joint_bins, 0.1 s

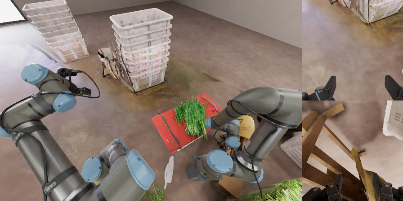R joints -108 -115 -144 -167 -69 49, 188 -655 317, 27 -43 -86, 93 35 12, 60. L joints -46 -54 -109 -84 73 40, 375 427 842, 48 2 -88, 2 -100 -2, 88. Camera -117 12 1357, 63 -1 -78, -5 -100 -3

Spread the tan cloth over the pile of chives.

128 124 128 134 128 125 172 128 128 128 128 128 128 255
